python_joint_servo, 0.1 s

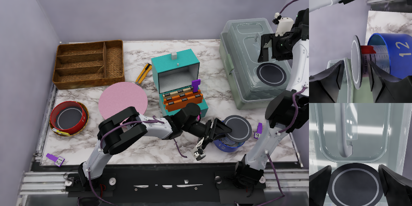R joints -21 116 127 -69 -14 -23, 446 -443 240, 57 5 -82, 10 -99 1, 81. L joints -63 123 69 38 50 93, 156 -239 123, -41 -89 -18, -8 23 -97, 41. Camera -156 38 956, 48 0 -88, -1 -100 -1
right.servo_j([-0.369, 2.028, 2.224, -1.206, -0.253, -0.397])
right.gripper.move(0.081)
left.servo_j([-1.107, 2.138, 1.201, 0.667, 0.879, 1.618])
left.gripper.move(0.041)

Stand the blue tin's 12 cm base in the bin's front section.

right.servo_j([-0.369, 2.032, 2.240, -1.217, -0.252, -0.396])
right.gripper.move(0.082)
left.servo_j([-1.112, 2.143, 1.200, 0.647, 0.859, 1.605])
left.gripper.move(0.042)
